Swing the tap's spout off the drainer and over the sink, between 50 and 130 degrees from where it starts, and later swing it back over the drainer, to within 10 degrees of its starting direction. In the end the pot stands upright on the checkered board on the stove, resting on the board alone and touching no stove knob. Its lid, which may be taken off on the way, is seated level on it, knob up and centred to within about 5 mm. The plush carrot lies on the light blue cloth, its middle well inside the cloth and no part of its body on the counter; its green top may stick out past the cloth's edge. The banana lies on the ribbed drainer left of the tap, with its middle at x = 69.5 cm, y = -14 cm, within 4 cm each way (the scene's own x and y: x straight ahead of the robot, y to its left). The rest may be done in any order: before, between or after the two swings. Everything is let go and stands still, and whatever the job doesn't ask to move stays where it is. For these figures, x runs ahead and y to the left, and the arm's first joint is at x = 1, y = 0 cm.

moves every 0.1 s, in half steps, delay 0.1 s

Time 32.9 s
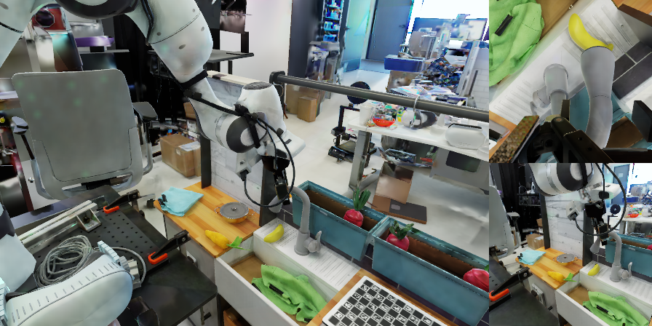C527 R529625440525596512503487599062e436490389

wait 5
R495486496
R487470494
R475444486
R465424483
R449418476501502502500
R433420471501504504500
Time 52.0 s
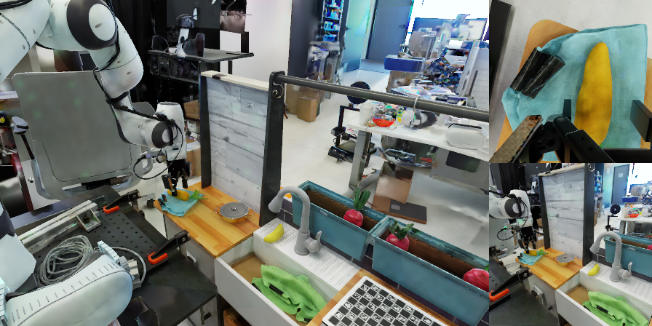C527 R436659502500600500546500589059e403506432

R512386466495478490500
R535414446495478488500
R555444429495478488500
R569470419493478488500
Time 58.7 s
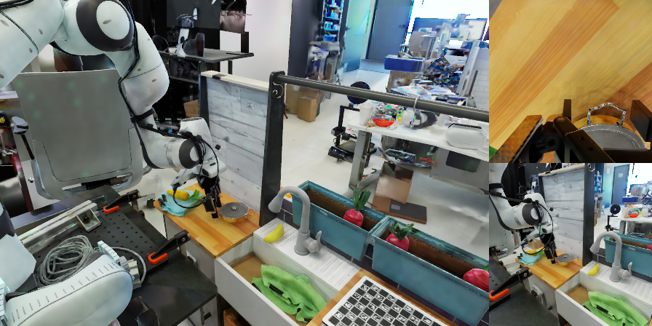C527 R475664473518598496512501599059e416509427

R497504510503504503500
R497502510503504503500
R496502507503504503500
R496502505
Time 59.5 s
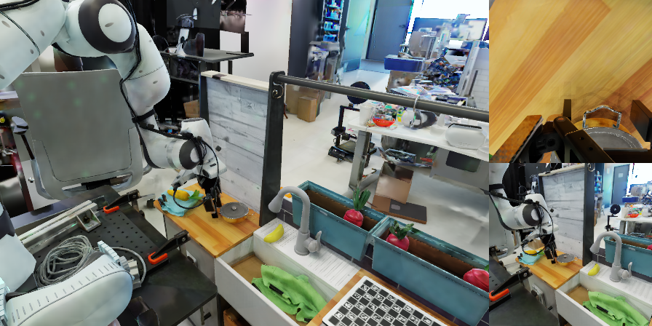C527 R474665474517599498514500599059e416510426

hold
hold
R498500499500500500460
R499500498500500500460
R499500498500500500460
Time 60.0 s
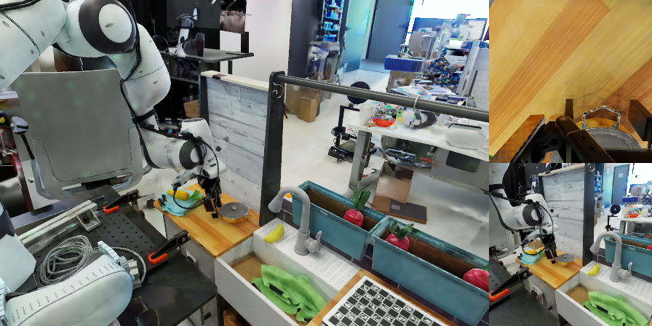C527 R474665474516599498514500599050e417510426

R499500498498500499460
R499500498498500499463
R499500498498500499463
R499500498498500499463
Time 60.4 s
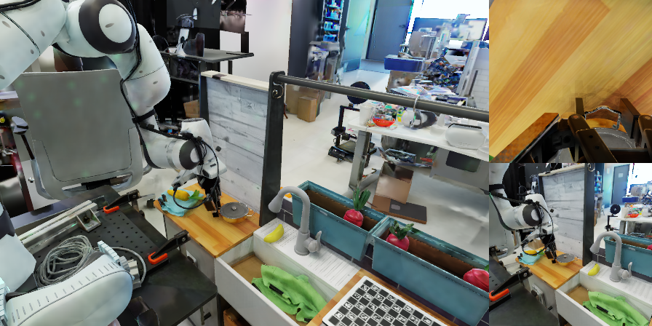C527 R474665474516599498514500599037e416510426

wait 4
R488474492
R475450486
R465424477
R457400468
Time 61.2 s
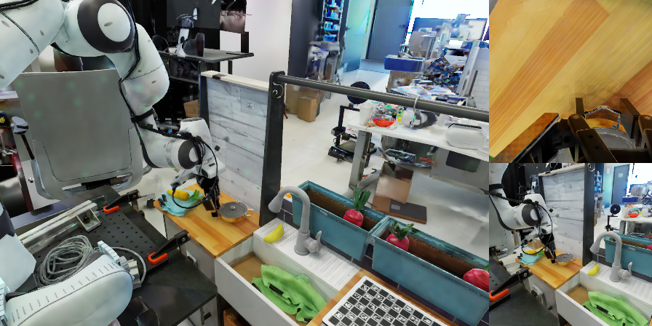C527 R473664474517599497514500599037e415509426

R466392448
R475394430499502502490
R498416410
R516436398
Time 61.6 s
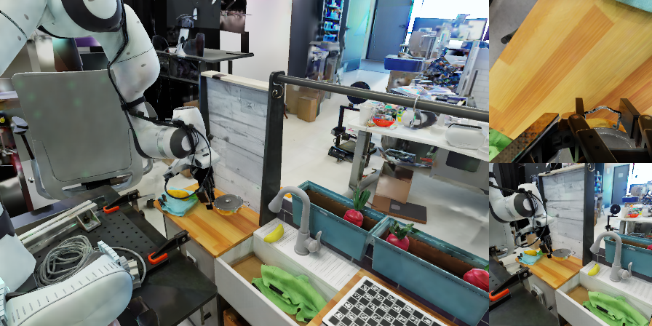C527 R470653470517599497514501599037e412499424

R530456394
R540466397
R544472403
R545472407
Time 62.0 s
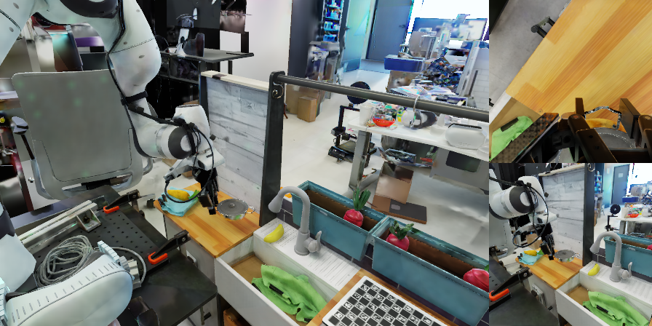C527 R475650456516599495516503599037e415493418

R545470413504496501490
R545470415504496501490
R545470420504494501490
R545470422506494502490
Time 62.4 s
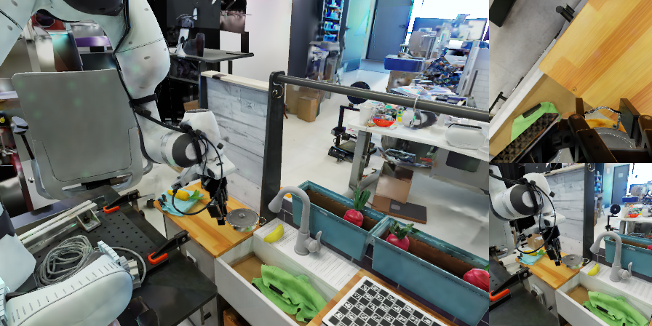C527 R483649442515599494516504599037e420492412

R546472424506494502490
R548472427506494500490
R551472428506494500490
R553472430504494499490
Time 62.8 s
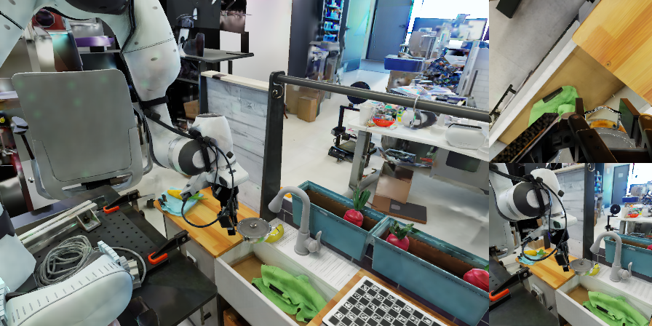C527 R491648429514599493516504599037e427491405

R554472433504494499490
R559472437504496499490
R563474438504496499490
R567474437504496499490
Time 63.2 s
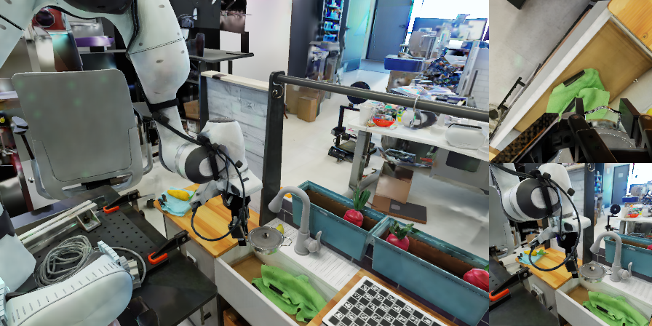C527 R499647417514599493516504599037e432490398

R568476435504494499490
R569478433504494501490
R569480433
R570482434
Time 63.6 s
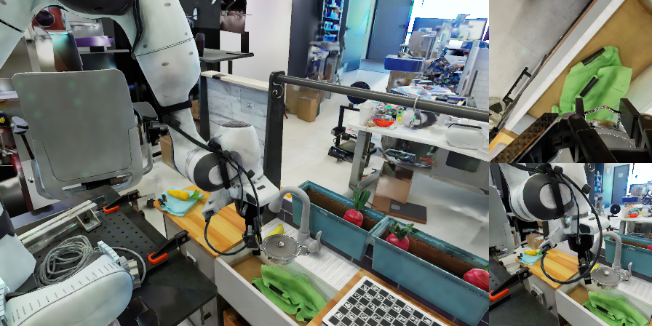C527 R508646407514599495516503599037e436491390

R574486435
R576488437
R578492438
R579494439
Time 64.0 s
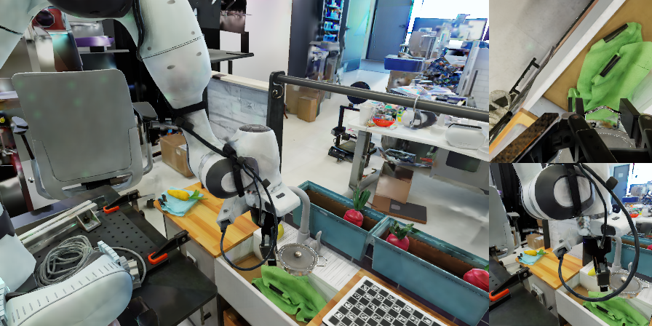C527 R518644396513599495516503599037e440491382

R584494438500496500490
R586494438
R588494439
R589494442
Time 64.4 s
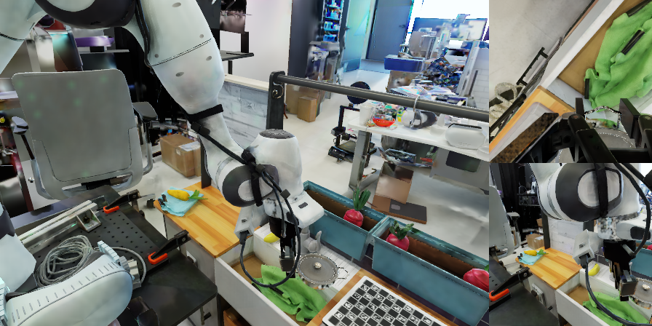C527 R528643386513599494516504599037e444494376

R591494442
R593494443
R595496441
R595498441500498500490
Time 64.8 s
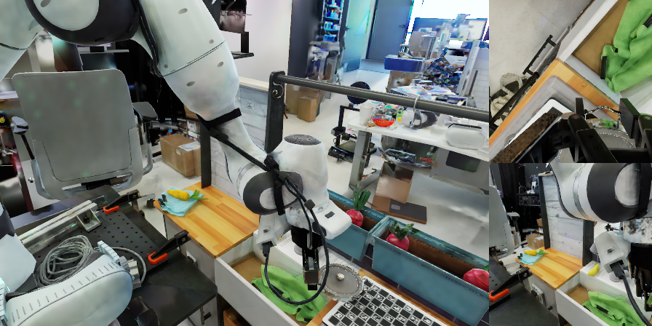C527 R539643377513599494515504599037e447499370

R596510446
R592520453
R573522466
R562532475
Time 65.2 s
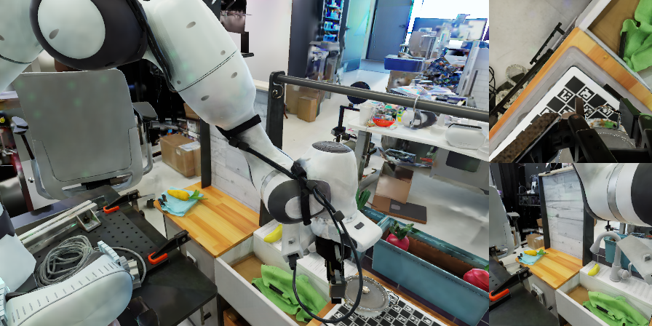C527 R549644368512599493515506599037e451506366

R552534480
R546532485
R544526486
R540518487
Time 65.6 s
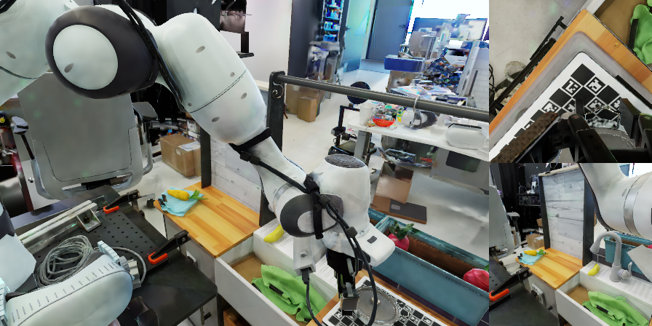C527 R554649366512599493514506599037e454514365

R535514488
R531510488
R528510490
R526510489
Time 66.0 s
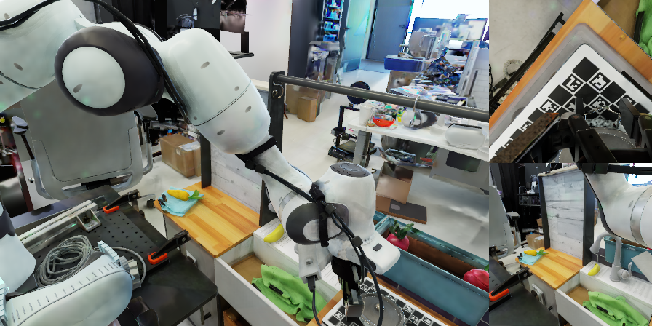C527 R557653365512599493514506599037e455519364

R526510489
R522506490
R516506490
R511504491
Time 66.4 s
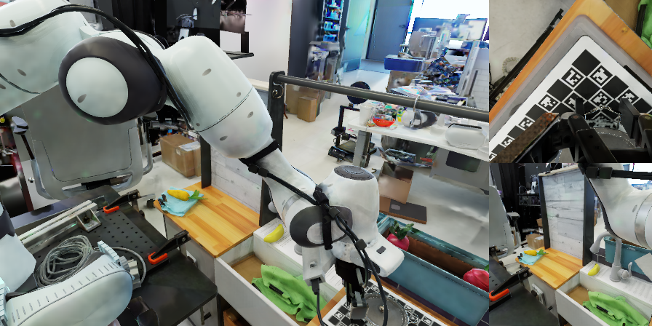C527 R559654365513599493514505599037e455521364

R509504492
R509504492
R509504492
R507504492
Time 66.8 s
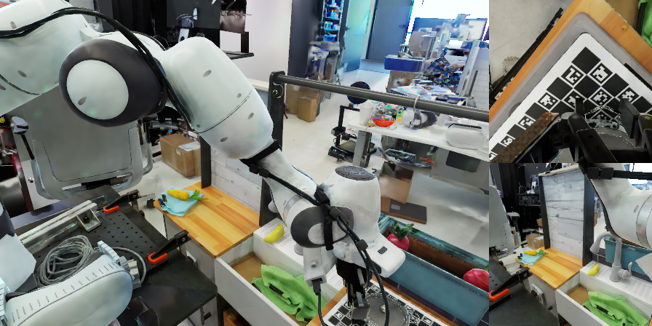C527 R560654365513599493514505599037e455522364

R504504493
R502504494
R499504498
hold
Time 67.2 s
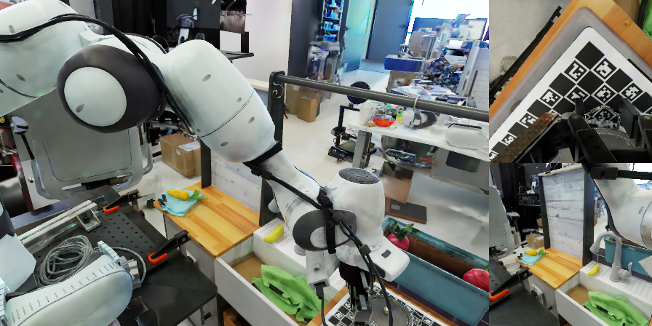C527 R561654364513599495514503599037e456523362

R498504499
R498502499
R498502499500498500523
R498502499500498500523
R498502499500498500523
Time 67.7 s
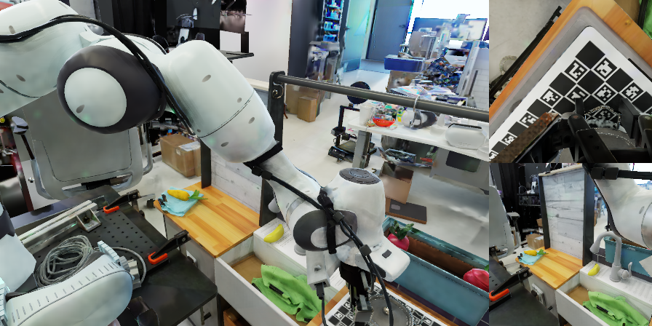C527 R561654364513599495514504599040e456523362

R499500502500500500516
R503492503499500498507
R507488504
R506488502
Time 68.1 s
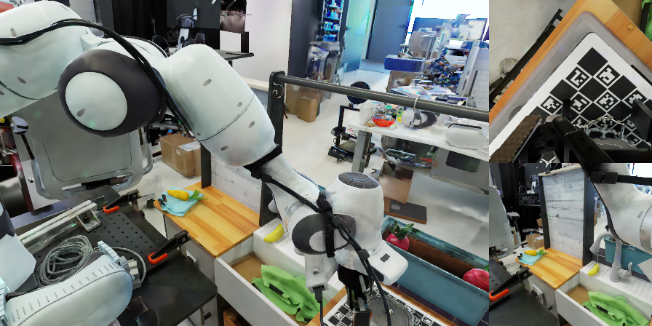C527 R560656364512599495514503599060e456524362

R502490501
R500492500
R498494499
R498494499
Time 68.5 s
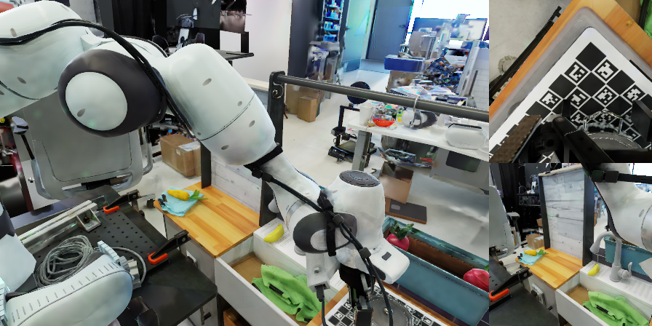C527 R561655364513599495514503599060e456524362

R496496501
R494482500
R489468501
R484442499
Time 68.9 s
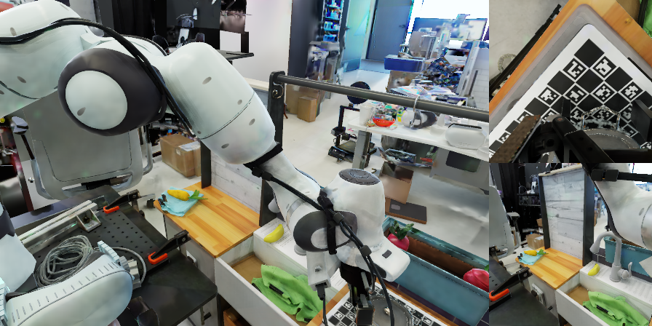C527 R562654364514599495513503599060e456523362

R477420499
R467406492
R457402485
R441408474
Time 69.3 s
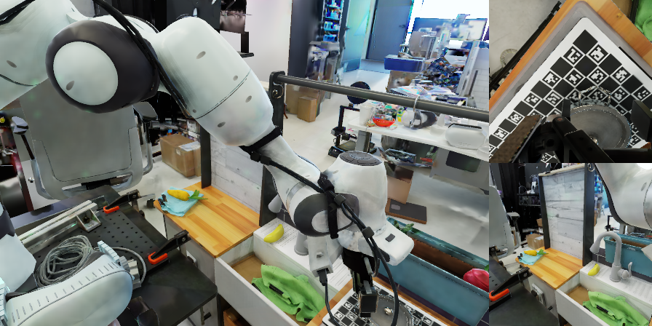C527 R562643365515599495513503599060e454515362

R431414460500502506500
R431432458500502506500
R436444457
R450466472
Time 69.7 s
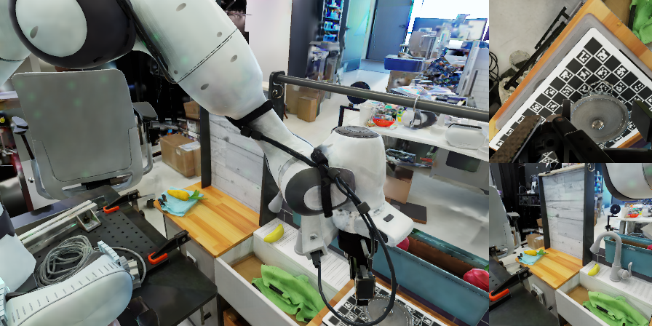C527 R556631361514599494514504599060e450502361

R465482485
R477494493
R485500495
R489502495
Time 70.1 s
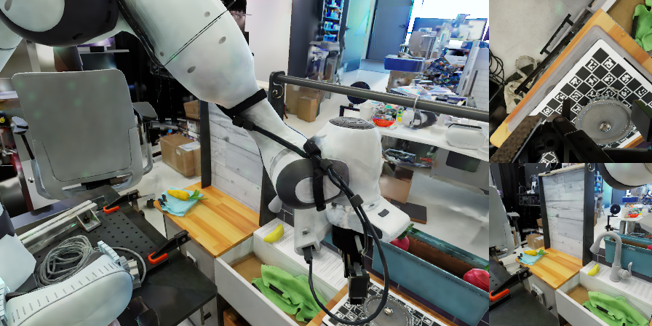C527 R552628359513599494515504599060e447497360

R493500496
R495500494
R497498495
hold
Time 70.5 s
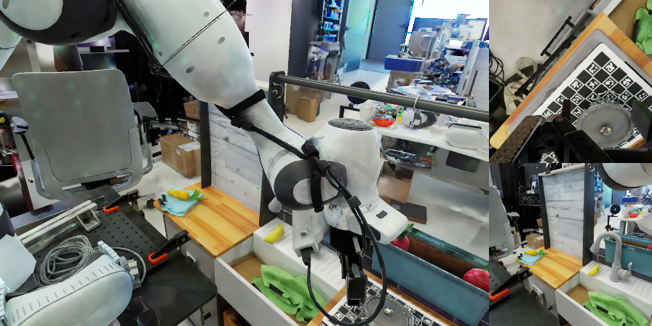C527 R551628358513599494514504599060e447496360

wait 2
R501500504
R500500506
R501500504
hold
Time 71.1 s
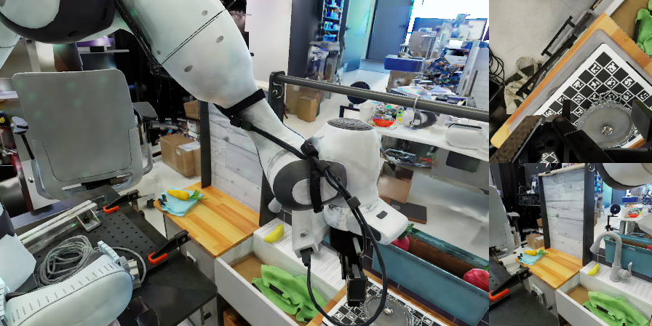C527 R551628358513599494513504599060e446496360

hold
hold
hold
hold
hold
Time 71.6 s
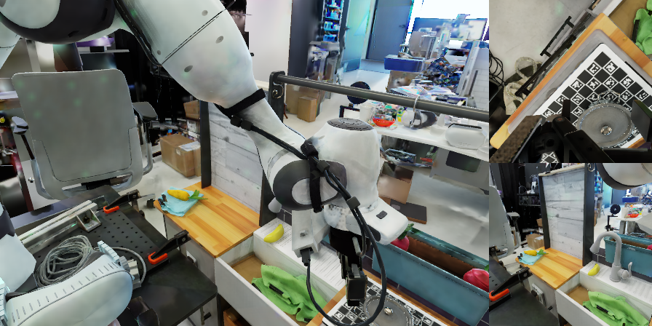C527 R551628358513599494514504599060e446496360

hold
hold
hold
hold
